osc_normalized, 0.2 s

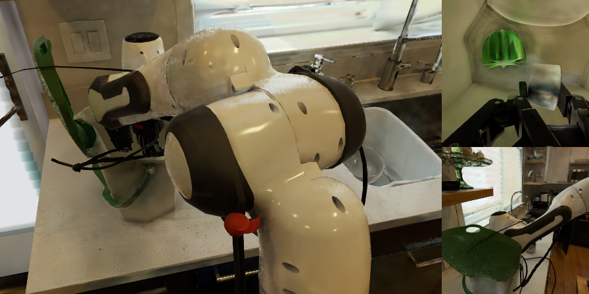R 590 185 94, 2 6 -100, 94 33 4, 32. Camera -165 145 770, 75 -14 -64, -17 -98 1

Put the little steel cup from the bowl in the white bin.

[-0.007, -0.004, -0.045, -0.010, 0.018, -0.005, 1.00]
